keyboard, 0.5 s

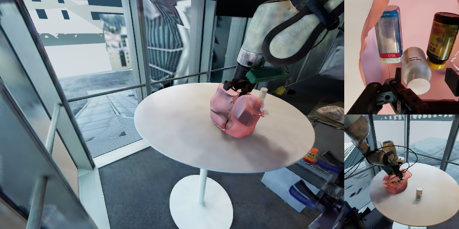R 265 267 568, -7 97 22, -96 -1 -28, 66. Camera 382, -2 51 86, 100 4 0

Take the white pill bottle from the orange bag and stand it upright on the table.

> a1 w1 x1
